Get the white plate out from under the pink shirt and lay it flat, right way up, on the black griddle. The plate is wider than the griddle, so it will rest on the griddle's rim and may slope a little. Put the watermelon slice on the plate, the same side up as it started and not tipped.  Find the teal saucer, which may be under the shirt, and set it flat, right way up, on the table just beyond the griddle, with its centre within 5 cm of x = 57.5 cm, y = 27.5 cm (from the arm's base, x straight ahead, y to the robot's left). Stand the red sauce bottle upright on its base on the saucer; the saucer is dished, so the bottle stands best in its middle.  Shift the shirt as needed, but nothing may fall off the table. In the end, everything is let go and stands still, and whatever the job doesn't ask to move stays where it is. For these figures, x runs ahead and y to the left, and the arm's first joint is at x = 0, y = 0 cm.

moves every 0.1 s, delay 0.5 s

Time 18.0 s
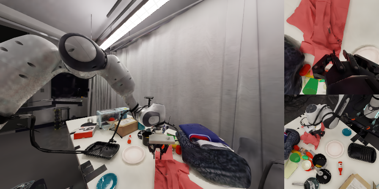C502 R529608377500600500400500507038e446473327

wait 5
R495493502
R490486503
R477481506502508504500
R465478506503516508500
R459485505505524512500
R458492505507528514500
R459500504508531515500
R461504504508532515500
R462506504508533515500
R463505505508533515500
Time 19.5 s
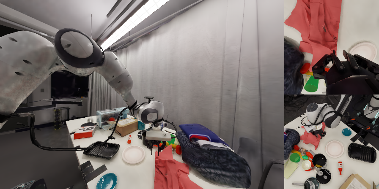C502 R521602380495600503403494522038e443470326

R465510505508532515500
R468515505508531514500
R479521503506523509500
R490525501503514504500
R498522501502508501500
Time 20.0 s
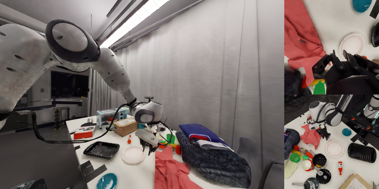C502 R509604382482597515419477554038e441467324

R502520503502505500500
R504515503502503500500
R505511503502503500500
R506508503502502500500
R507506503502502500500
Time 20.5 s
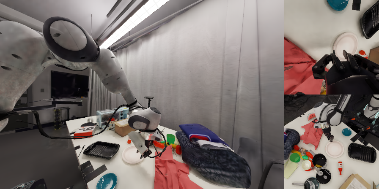C502 R499610383476594525438465571038e442467322

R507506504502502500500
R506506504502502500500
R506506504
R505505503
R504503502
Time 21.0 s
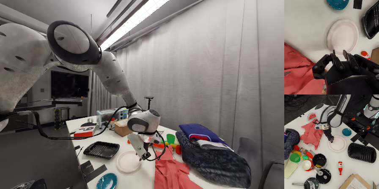C502 R499612383476594525439465571038e443468323

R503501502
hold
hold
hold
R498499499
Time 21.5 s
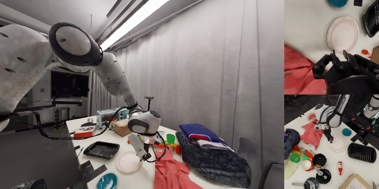C502 R500614383476593527441464573038e444469323

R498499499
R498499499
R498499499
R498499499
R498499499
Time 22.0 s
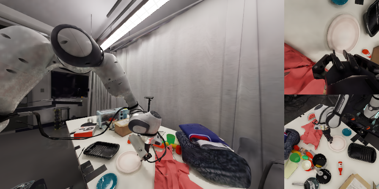C502 R501614384477593527440464572038e444470323

R498499499
R498499499
R499499499
R499499498
R499499498
R499499498
R497498494
R496497490
R493495479500498500500
R492494470500496499500
R491495467501492499500
R491496467500489499500
R492497475500490499500
R493498482500491500500
R495497488499494500500
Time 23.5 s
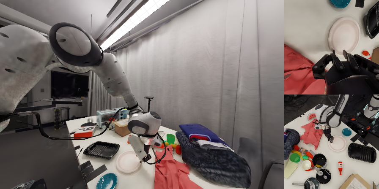C502 R499614379475593527439464570038e444468322

R497497492499496500500
R498496494499497500500
R499496495
R499496495
R499496495
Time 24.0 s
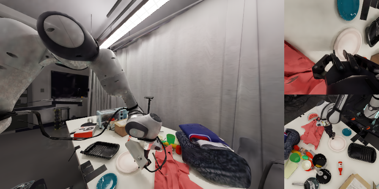C502 R497615372474593526433463564038e443467319

R499496495
R499497496
R499498498
hold
hold
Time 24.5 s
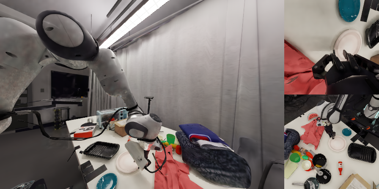C502 R497614372474593525431464563038e443466319

hold
hold
R500504501
R501507501
R501507501
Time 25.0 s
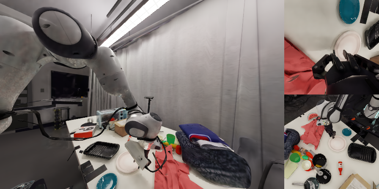C502 R496613371473593525430464562038e443466318

R502510502
R503512502
R503513503
R504513503
R505513504
R506513504
R506514505
R507514505
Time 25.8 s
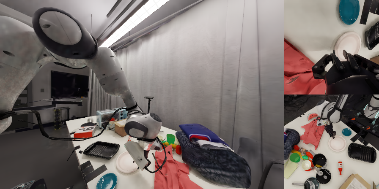C502 R495615370473593524431464562038e443466318

R508514506
R509514506
R510515507
R510515507
R511515508
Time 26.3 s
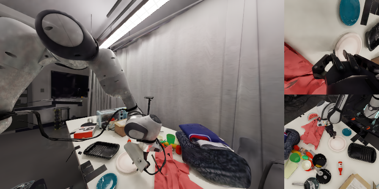C502 R494616369472593523431463562038e443467319

R510514508
R510512508
R510511508
R510510509
R510510509
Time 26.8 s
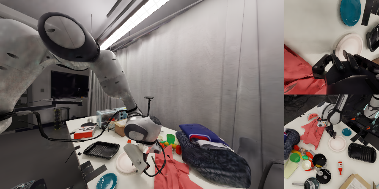C502 R494618369471593523431463563038e444467319

R508510508
R500500500500500500500
R500500500
hold
hold
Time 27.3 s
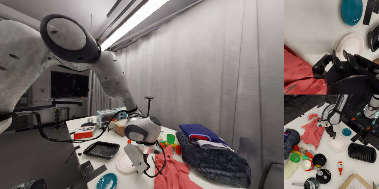C502 R495618370472593523431464563038e445468320

R500500500500500500462
R500500500500500500462
R500500500500500500465
R500500500500500500474
R500500500500500500483
R500500500500500500486
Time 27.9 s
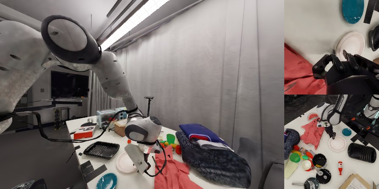C502 R496618370473593523431464563036e445468320

R500500500500500500486
R500500500500500500486
hold
hold
hold
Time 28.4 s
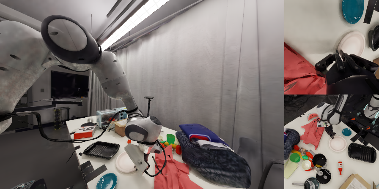C502 R496618370473593523431464563014e445468319

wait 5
R499493500502500502490
R499486500504500504490
R499468500508500509490
R499452501513500513490
R500438500516500516490
R500431500518501517488
R486437506516500515489
R472445512514498513489
R453465520509496508490
R439481525506495505490
R430491525503495502490
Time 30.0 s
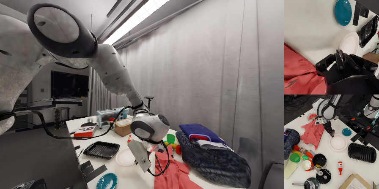C502 R496605370459584535438446558012e444465315

R427496523501495500490
R430497520500496498490
R432497519500496497490
R433497517500496497490
R435498516500496497490
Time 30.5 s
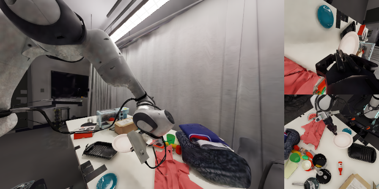C502 R482593378447573543444432548012e440461311

R442498513500497496490
R449499511500497496490
R463498505500498496490
R475498501500499497490
R487498497500500497490
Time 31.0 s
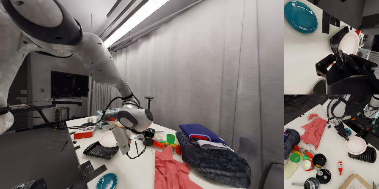C502 R455593389443572539442431543011e431457314

R495498496500501497490
R498498495500501497490
R499498496500501497490
R498498496500501497490
R498498496500501497490
